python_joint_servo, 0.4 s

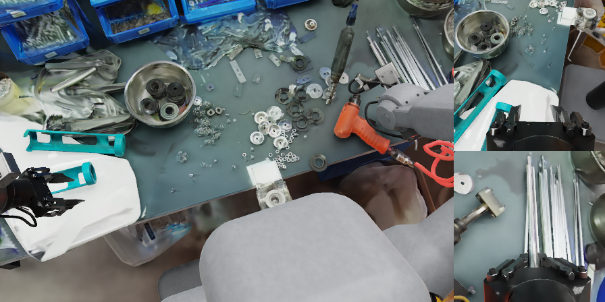R joints -94 -36 16 113 116 -18 36, 399 -559 17, 34 -47 -82, 4 -86 51, 14. L joints 64 38 -22 -115 -71 11 54, 356 256 187, 10 -46 -88, -97 -23 1, 49. Camera 59 27 1076, 30 -10 -95, -31 -95 0
right.servo_j([-1.632, -0.628, 0.271, 1.976, 2.023, -0.320, 0.627])
right.gripper.move(0.014)
left.servo_j([1.109, 0.658, -0.384, -2.013, -1.238, 0.199, 0.941])
left.gripper.move(0.049)

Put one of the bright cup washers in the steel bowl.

right.servo_j([-1.399, -0.721, 0.149, 2.102, 2.016, -0.363, 0.536])
left.gripper.move(0.050)
